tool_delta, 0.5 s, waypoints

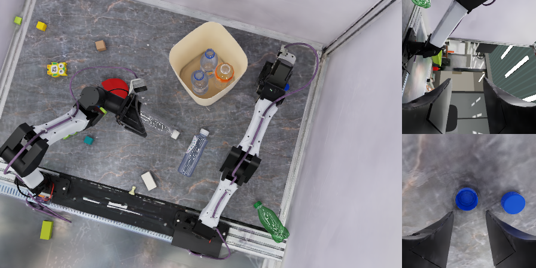R 255 1359 278, 21 86 46, 91 0 -42, 48. L -182 1152 85, 90 -6 -44, 2 -99 17, 46. Camera 1382, 0 100 6, 100 0 0

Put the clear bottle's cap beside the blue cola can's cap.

R517505411500503500501 L500500500500500500501
